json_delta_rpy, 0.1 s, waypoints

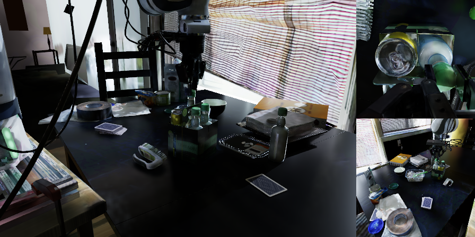R 490 -189 201, -2 0 -100, 99 17 -2, 26. Camera -100 -738 391, 66 68 -33, 72 -70 0

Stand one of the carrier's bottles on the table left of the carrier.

{"arm": {"position": {"x": -0.4, "y": -0.5, "z": 105.3}, "rotation": {"roll": 0.1, "pitch": -0.7, "yaw": -0.5}, "grip": 0.00}}
